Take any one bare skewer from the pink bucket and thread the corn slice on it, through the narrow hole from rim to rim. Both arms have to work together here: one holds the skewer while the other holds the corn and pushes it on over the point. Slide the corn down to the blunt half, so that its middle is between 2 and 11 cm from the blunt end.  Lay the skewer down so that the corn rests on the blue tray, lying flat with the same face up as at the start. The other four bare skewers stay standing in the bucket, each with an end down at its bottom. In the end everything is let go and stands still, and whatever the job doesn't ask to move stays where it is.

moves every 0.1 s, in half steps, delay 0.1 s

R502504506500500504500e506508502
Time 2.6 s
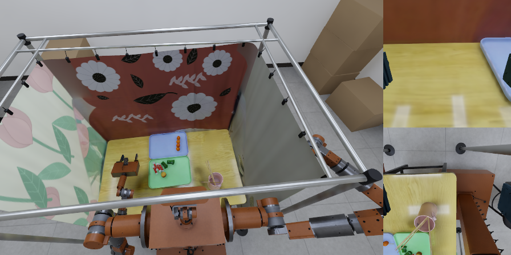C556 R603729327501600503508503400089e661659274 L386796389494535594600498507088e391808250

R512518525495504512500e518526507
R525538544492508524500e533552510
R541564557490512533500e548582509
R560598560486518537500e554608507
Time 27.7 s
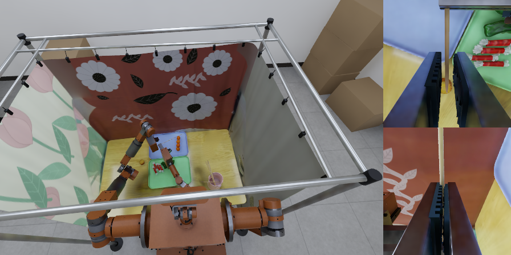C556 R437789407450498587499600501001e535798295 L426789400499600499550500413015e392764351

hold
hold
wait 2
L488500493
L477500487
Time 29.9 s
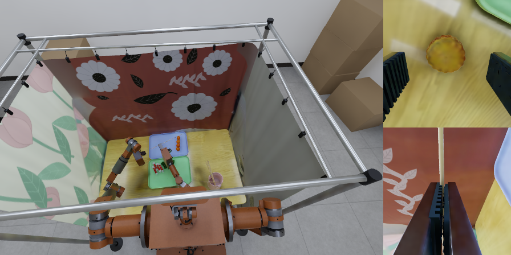C556 R436789407450498587498600501001e536799297 L401814386499600499550500414061e369782330

hold
L498516500500500500494
L496530500500498500494
L496530498
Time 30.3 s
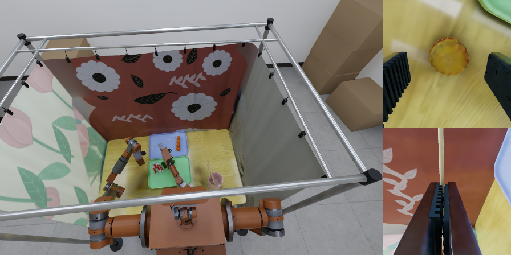C556 R436789407450498587498600501001e536799297 L400816387499600500551500414058e369783329

L498526498
L500526498
L500526498
L500516498500500500460
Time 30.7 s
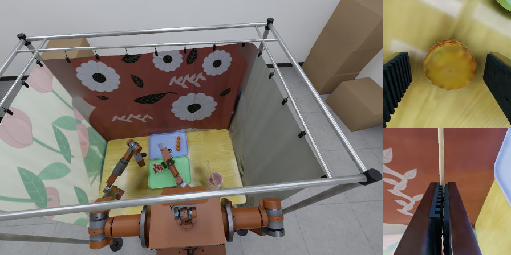C556 R436789407450498587498600501001e536799297 L400822387499600500551500414056e368785327

L500508500500500500460
L500502500500500500460
L500500500500500500461
L500502500500500500462
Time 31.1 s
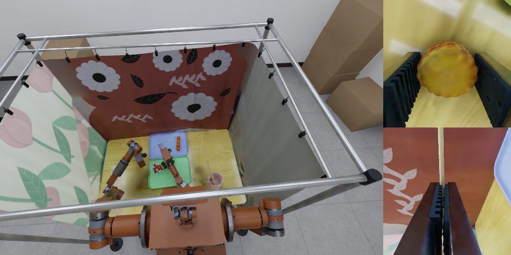C556 R436789407450498587498600501001e536799297 L400823387499600500551500414039e368785326

L500500500500500500462
L502472500
L504444502
L505426508
L508420506
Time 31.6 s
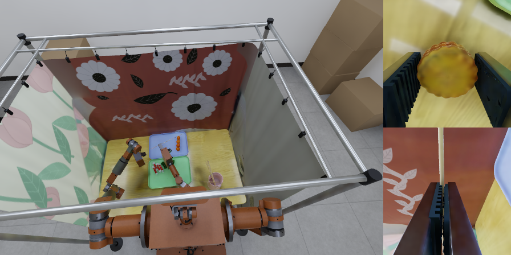C556 R436789407450498587498600501001e536799297 L400816386499600499551500414039e369783329

L508420506
L507420508
L517426513
L527436514
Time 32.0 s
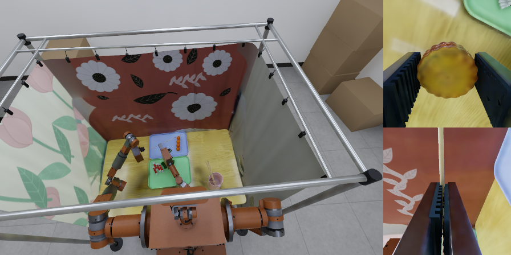C556 R436789407450498587498600501001e536799297 L402799387499600499551500414039e372776338

L535458516
L539474518
L541486517
L543492519
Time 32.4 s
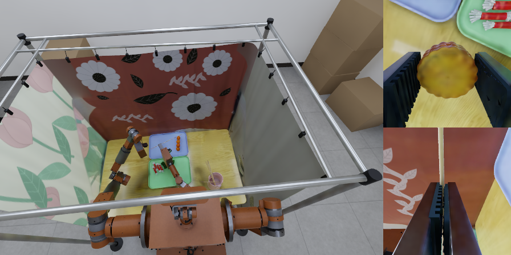C556 R436789407450498587498600501001e536799297 L409791391499600499551500414039e379771344

L525496510
L506498502
hold
hold
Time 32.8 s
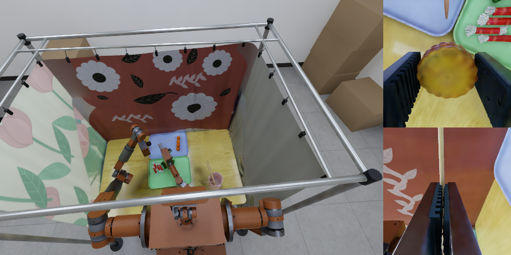C556 R436789407450498587498600501001e536799297 L414790392499600499550500414039e383770346

L510498507
L517496511
L517498511
L515500509
L519500509
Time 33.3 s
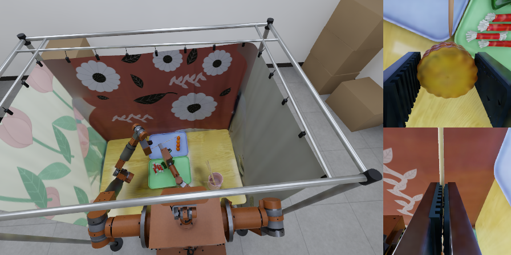C556 R436789407450498587498600501001e536799297 L416790394499600499551500414039e385768348

L523498513
L527498516
L533500518
L535500520
